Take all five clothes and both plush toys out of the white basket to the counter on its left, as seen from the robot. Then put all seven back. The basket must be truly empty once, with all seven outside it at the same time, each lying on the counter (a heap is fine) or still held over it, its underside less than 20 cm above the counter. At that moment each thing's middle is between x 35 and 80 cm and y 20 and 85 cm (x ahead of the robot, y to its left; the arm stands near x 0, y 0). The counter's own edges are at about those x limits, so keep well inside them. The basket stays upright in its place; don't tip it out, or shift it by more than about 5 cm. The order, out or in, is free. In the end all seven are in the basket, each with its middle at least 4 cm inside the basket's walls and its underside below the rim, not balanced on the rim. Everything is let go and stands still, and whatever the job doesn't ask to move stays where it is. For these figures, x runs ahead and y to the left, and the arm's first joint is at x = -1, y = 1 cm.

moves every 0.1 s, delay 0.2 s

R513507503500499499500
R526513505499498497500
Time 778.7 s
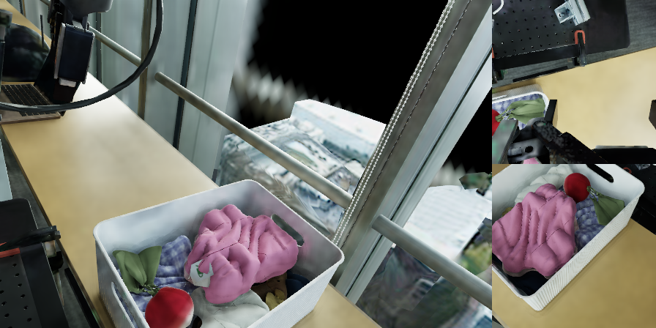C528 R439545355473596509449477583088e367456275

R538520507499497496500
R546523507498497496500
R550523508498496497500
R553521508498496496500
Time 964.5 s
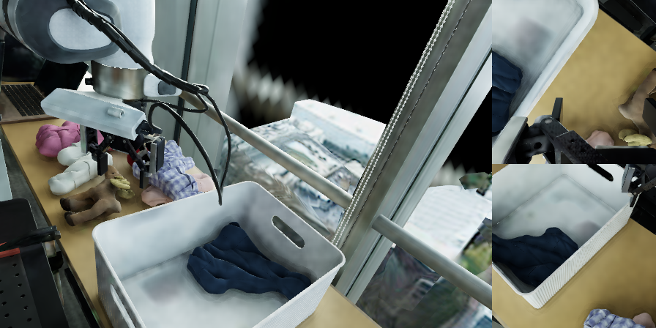C528 R455592375503600502401503514079e391457301

R479512543497483503500
R480513542497483503500
R481514542497483502500
R481515542497483502500
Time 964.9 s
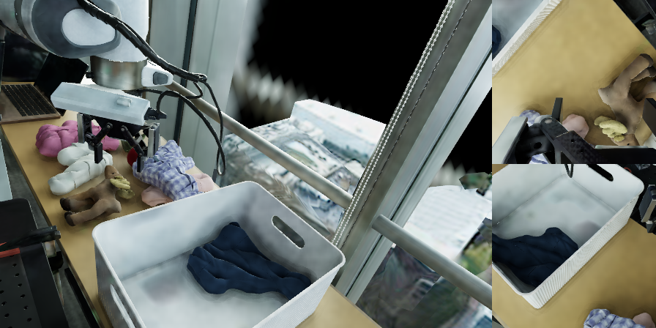C528 R448594387502600503400502497079e394459307

R481516542497483502500
R480516543497483502500
R481517543497483502500
R481517543497483502500
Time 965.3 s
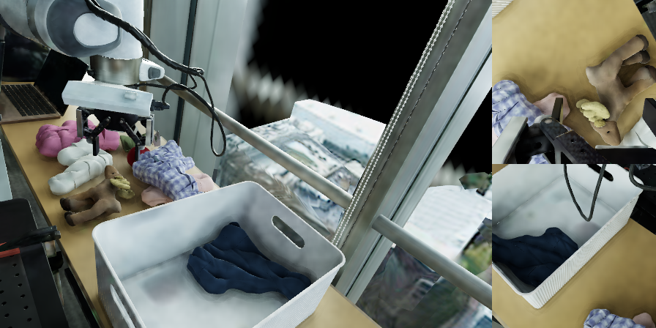C528 R442596399502600503402502481079e397462313

R481517543496483501500
R481518543496483501500
R486515530496487501500
R487516528497489501500
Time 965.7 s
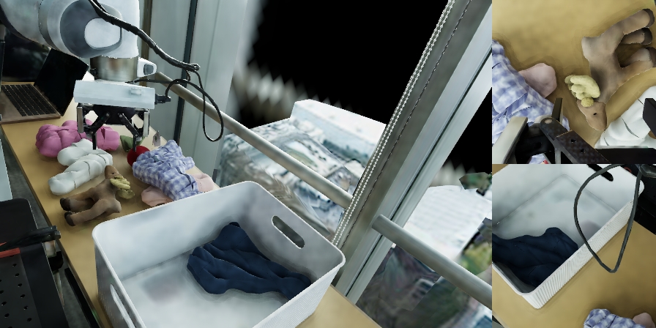C528 R437599411502600503407503464079e400465320

R489516524497489501500
R489515524497490501500
R491513518496492501500
R491513515496493501500
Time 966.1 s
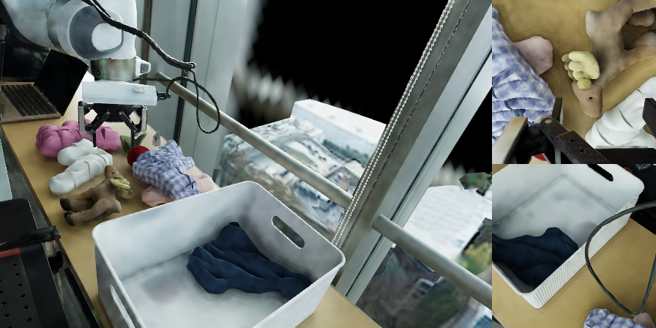C528 R433602419501600503411503455079e401469325

R492513513496494501500
R492512512497494501500
R492512511497495501500
R493511510497495501500
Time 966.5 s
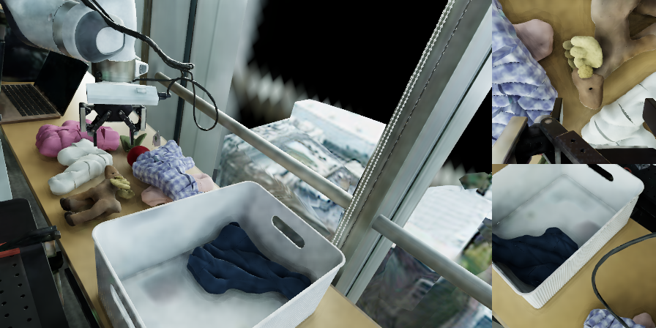C528 R431605423501600503413502450079e403471329

R493511509497496500500
R493511509497496500500
R493511509497496500500
R494509506497497500500
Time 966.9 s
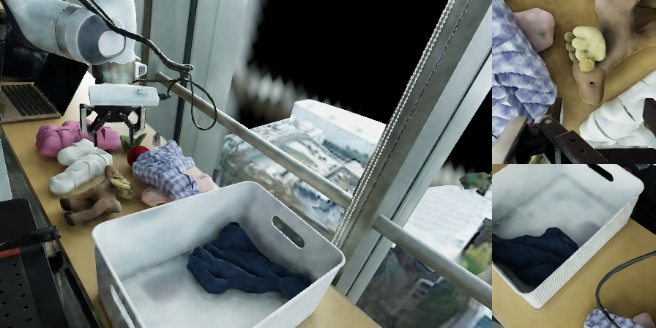C528 R430606425501600503415502447079e403473331

R495508504497497500500
R496507502497498501500
R496506501497498501500
R496506501497499501500
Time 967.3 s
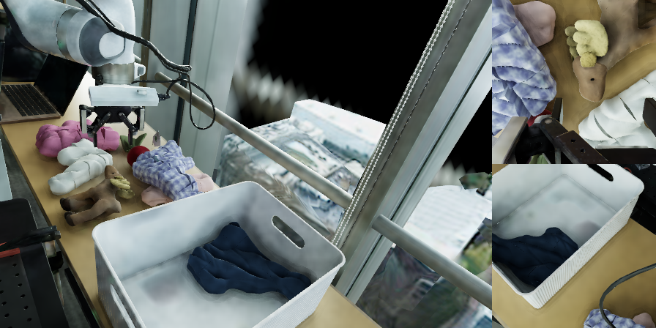C528 R430607427501600503416502446079e404474332

R496505501497499501500
R496505501497499500500
R498503501
R500502500
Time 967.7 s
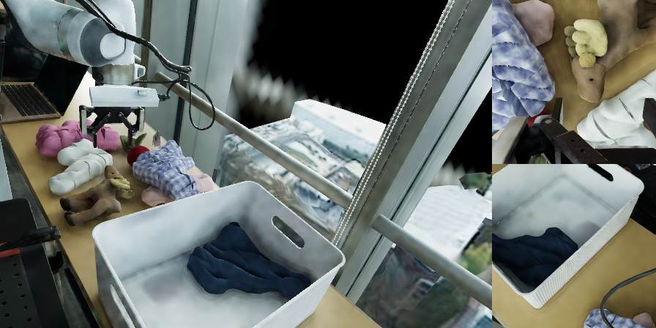C528 R429608427500600501417501445079e404475333

R502501499
R503500499
R502499499
hold
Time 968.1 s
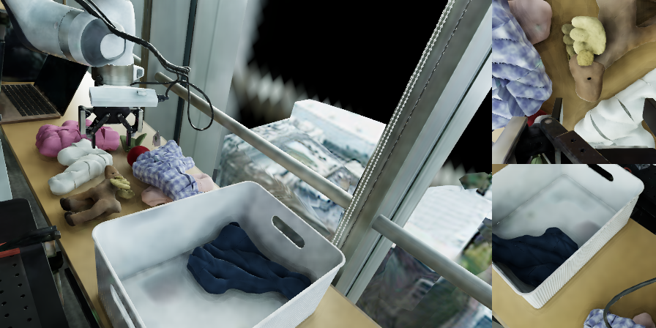C528 R428609427500600500417500445079e404475334

hold
hold
hold
R501511501500499500487
R502523503500498500487
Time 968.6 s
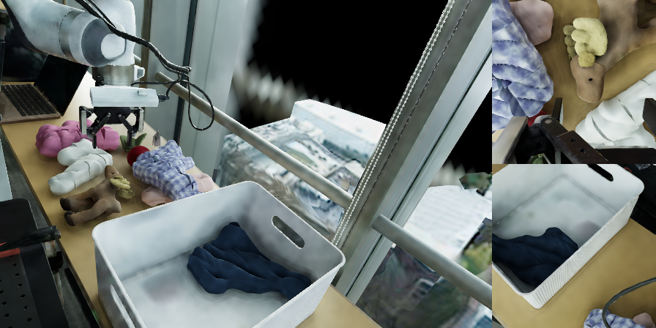C528 R429609427500600500417500444079e404476334

R502535505500497501491
R503543508501497501500
R503546510502497501500
R503544510503498500500
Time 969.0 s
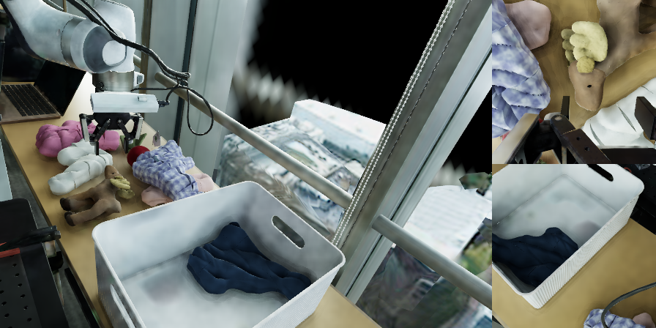C528 R429615426500600497418499443066e405479337

R502533510503499500500
R501527510503499500500
R501521509503500500500
R501519509504500500500
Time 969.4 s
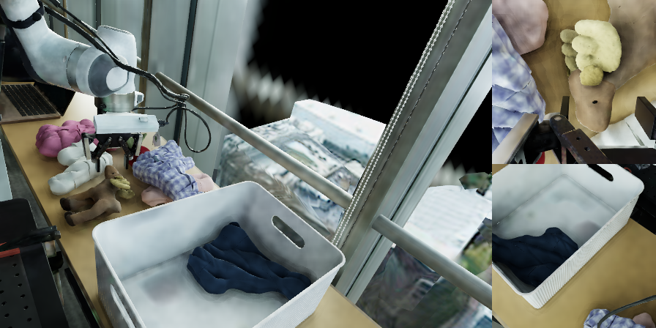C528 R429627427500600497419498441066e408485342

R501517508504500500500
R501516507504500500500
R501514507503500499500
R501513507503500499500
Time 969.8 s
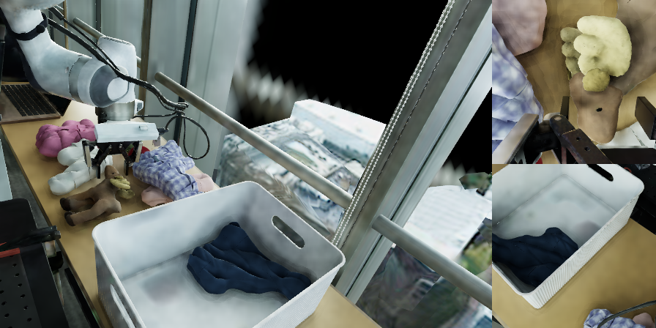C528 R429631427499600497419498441066e409488344

R501512508503501500500
R500511508503501500500
R501509507503501500500
R501507507503501500500
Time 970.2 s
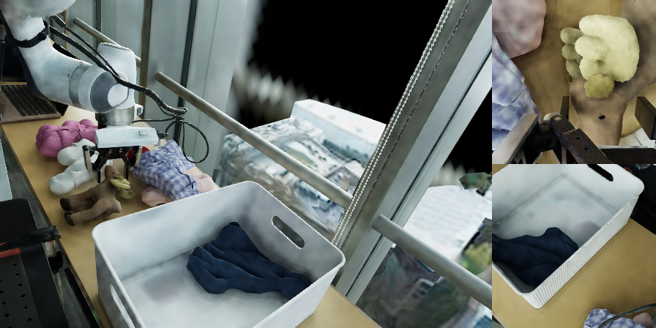C528 R429634427500600497420498441066e409489345

R500505507504501500500
R500503507504501499460
R500503506504501499460
R500502505503501500460
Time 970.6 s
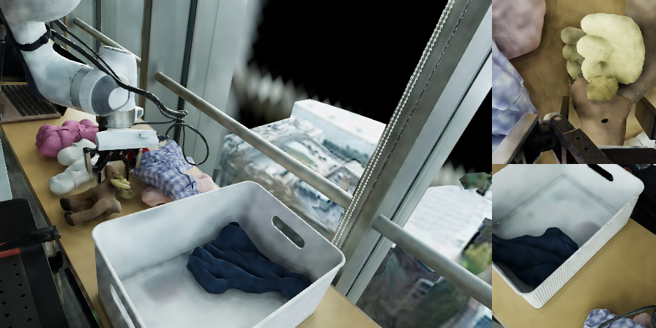C528 R430635427500600497419498441063e410491346

R499502503502501500460
R499502501501501500460
R499502501501501500460
R499501500501501500460
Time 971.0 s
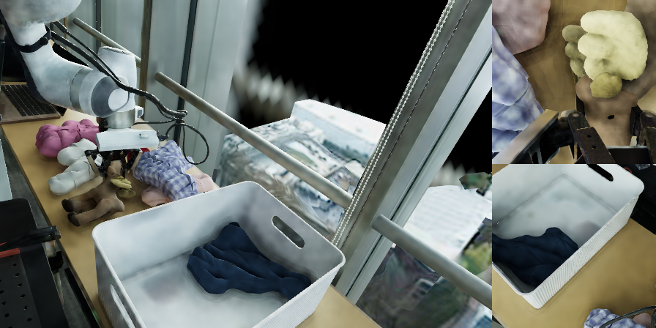C528 R430636429500600499419500441041e410491346

R499501500501501500460
hold
R499500498
R499500498
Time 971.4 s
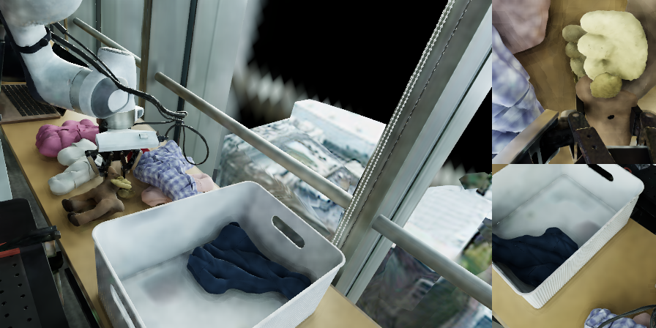C528 R430636429500600500419500442041e410491346

R499500498
R499500498
R499500498
R499500498
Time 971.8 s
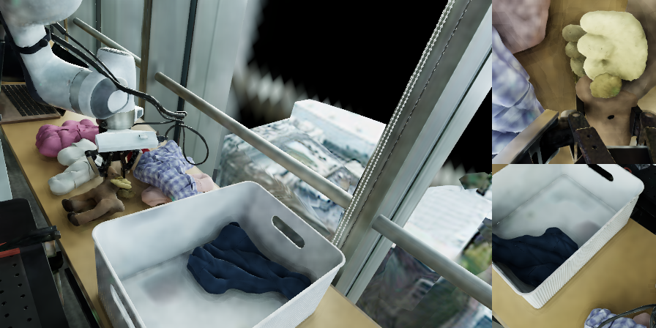C528 R430636429500600501419501442041e410491346

R499500498
R499500498
R499500498
R499500498
R499500498
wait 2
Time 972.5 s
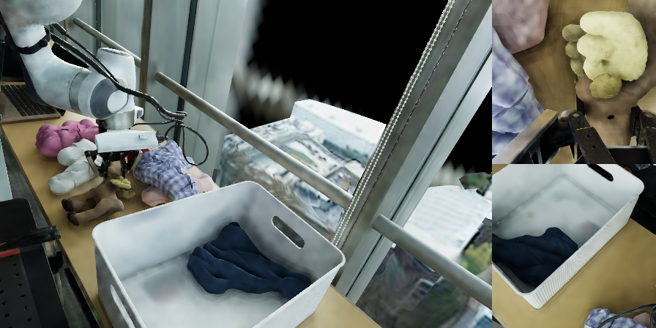C528 R430636429500600501419500442041e410491346

hold
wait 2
R500478499
R500456499
R501436499
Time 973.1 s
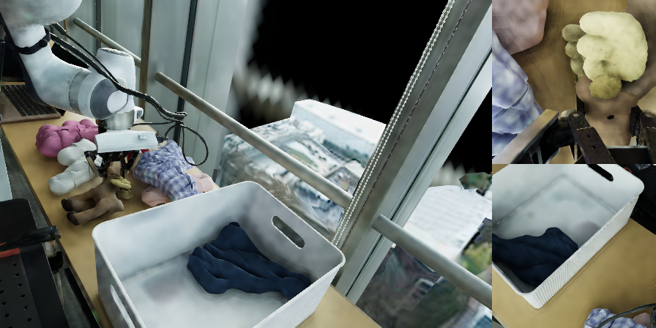C528 R429636429500600501419500442041e409489345

R501421499
R504414496
R504414493
R510419488500502502490
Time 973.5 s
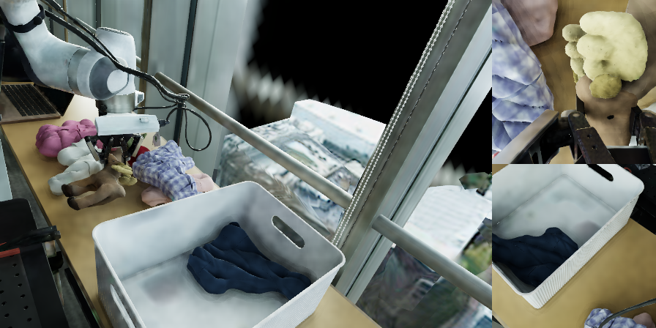C528 R430620430502600501419502442040e407482339

R515423484500502502490
R522432481501503502490
R526439479502504502490
R521455482502503502490
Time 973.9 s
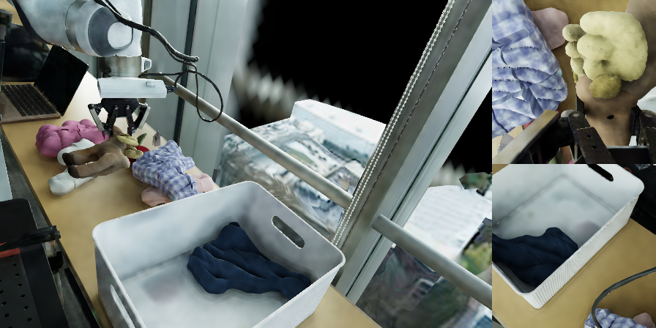C528 R436599426503600501416503445040e403472330

R514469486501502503490
R507480491501500503490
R503485495501499503490
R503486497501499503490
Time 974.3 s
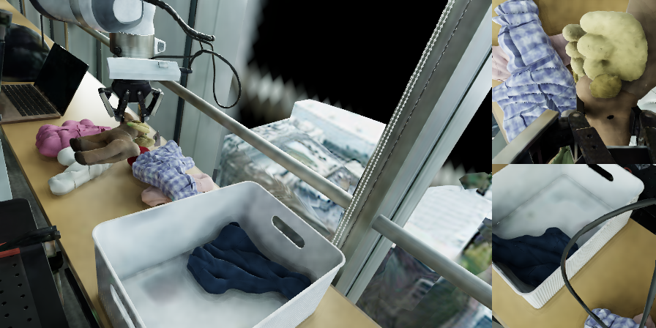C528 R443589421504600501414504450040e402468323

R504485498501499503490
R505484498502500503490
R504484498501499503490
R502486499501499503490
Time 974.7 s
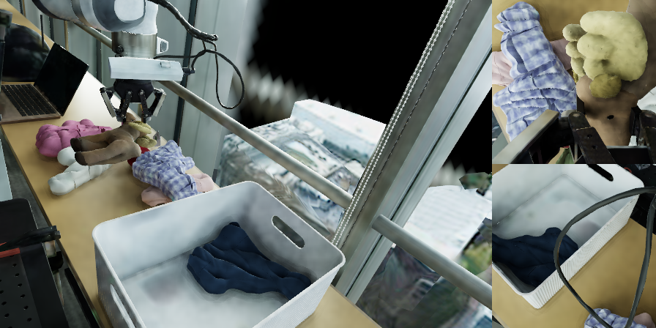C528 R445589420504600502413504451040e402467322

R500487500501498502490
R499488501501498502490
R499488502501498503490
R499488502501498502490
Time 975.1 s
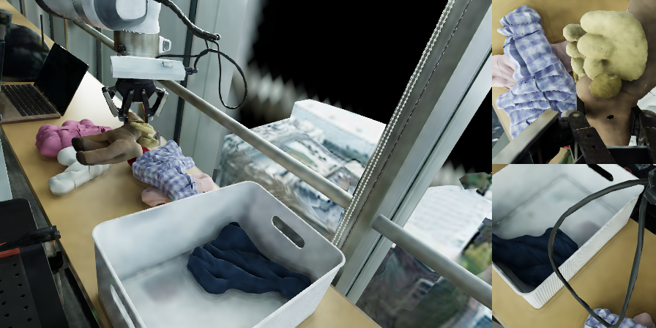C528 R445588419504600502413504451040e401467321

R500489502
R501492502
R501496502
R501499502
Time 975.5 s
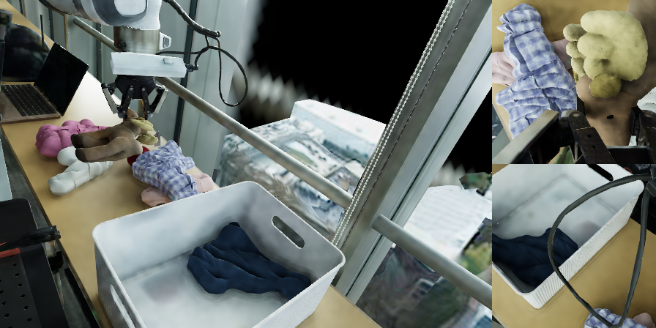C528 R445585419502600502414503450040e401466320

R502501503
R502501503
R501502503
R501502502
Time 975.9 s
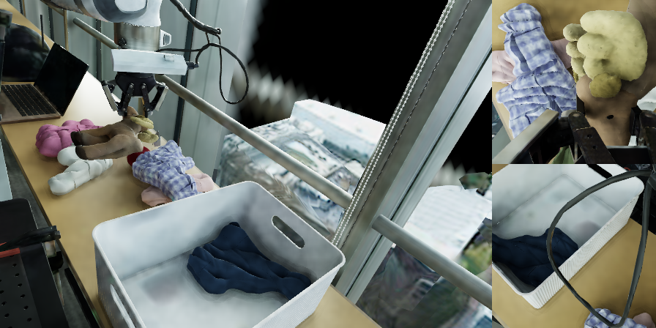C528 R445584419502600502414503450040e401466320

R501503502
R501503502
R501503502
R501502502
hold
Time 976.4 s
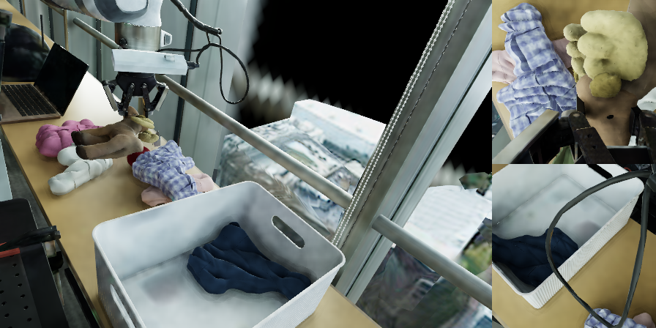C528 R445585420502600502414503450040e401466320

hold
hold
hold
hold
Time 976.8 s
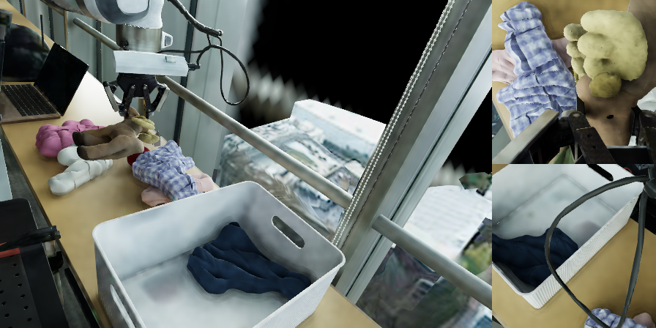C528 R445585420502600502414503450040e401466321

R511497492501502500490
R523495484501505500490
R534494478502507499490
R538492474503507499490
R538492474503507499490
R536493475504507498490
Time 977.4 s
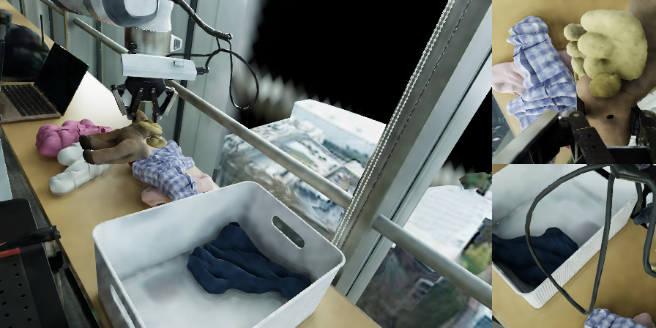C528 R454585415502600502411503455040e403466319

R535494475504507498490
R534496476504507498490
R534497475505507498490
R535497475505507497490
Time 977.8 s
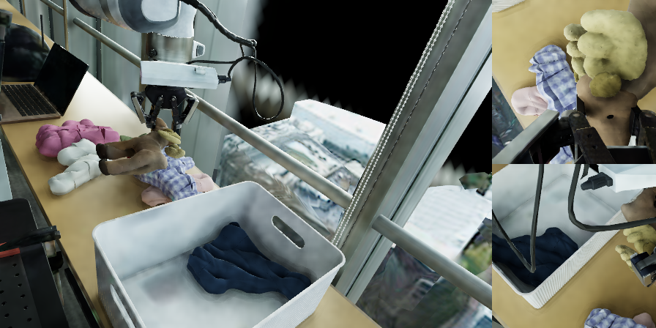C528 R467584408503600504407504462040e405466317

R535497475505507497490
R535498475504507497490
R535499475504507497490
R535499476505507498490
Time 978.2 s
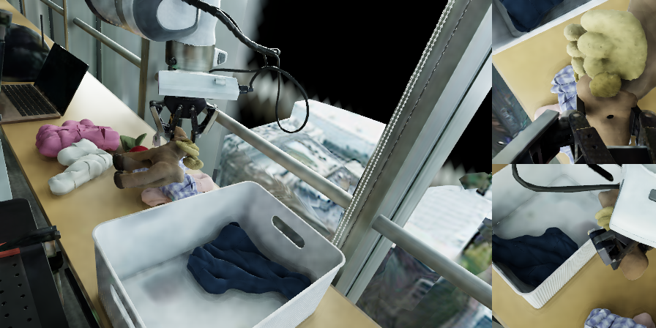C528 R479583401504600506405506470040e407466315

R536499478505507498490
R538500478505507497490
R539500480504507497490
R540501481504507497490
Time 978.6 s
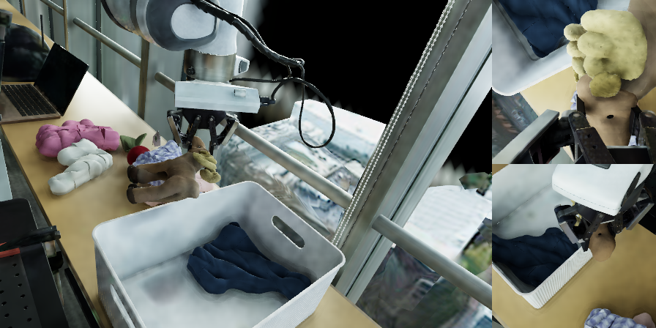C528 R490583393506600508403508478040e410466313

R541502482504507498490
R542502482504507498490
R543503482504507497490
R543503482504507497490
